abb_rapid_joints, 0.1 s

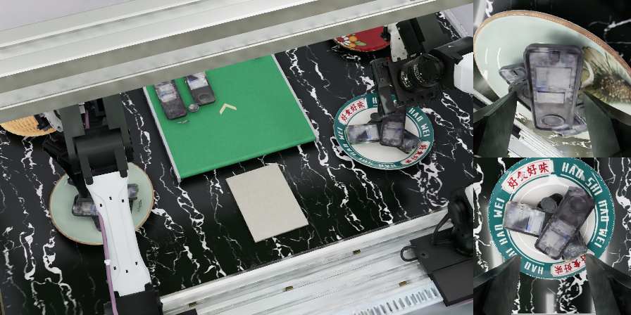R joints 7 66 47 -37 3 5, 267 -278 127, 56 0 -83, 1 -100 1, 64. L joints -4 129 101 -77 -19 -46, 343 313 44, -23 34 -91, 58 -71 -40, 68. Camera -522 323 1198, 57 -20 -80, -33 -94 0
T_ROB_R: MoveAbsJ [6.8,65.6,46.8,-37.4,2.8,5.0], vmax, fine, tool0;
T_ROB_R: g_MoveTo 63.6;
T_ROB_L: MoveAbsJ [-4.5,128.7,100.8,-77.4,-18.6,-45.8], vmax, fine, tool0;
T_ROB_L: g_MoveTo 68.1;

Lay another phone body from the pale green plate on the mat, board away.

T_ROB_L: MoveAbsJ [-4.5,128.5,101.3,-78.5,-17.5,-45.5], vmax, fine, tool0;
T_ROB_L: g_MoveTo 68.4;
